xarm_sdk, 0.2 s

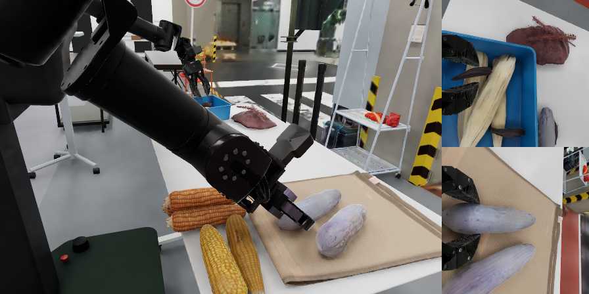R 509 -396 23, 65 29 -70, 30 -95 -12, 54. L 506 481 92, 30 -36 -89, -94 -25 -21, 30. Camera 189 -874 426, 26 88 -40, 96 -28 0
right.set_servo_cartesian([509.2, -396.0, 23.2, -170.6, -45.1, 11.1])
right.set_gripper_position(482)
left.set_servo_cartesian([505.7, 480.7, 91.6, -166.5, -24.4, -80.5])
left.set_gripper_position(266)

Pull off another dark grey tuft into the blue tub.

right.set_servo_cartesian([508.4, -395.5, 20.4, -170.4, -45.1, 10.9])
right.set_gripper_position(169)
left.set_servo_cartesian([506.2, 479.3, 89.7, -166.6, -24.4, -80.6])
left.set_gripper_position(381)
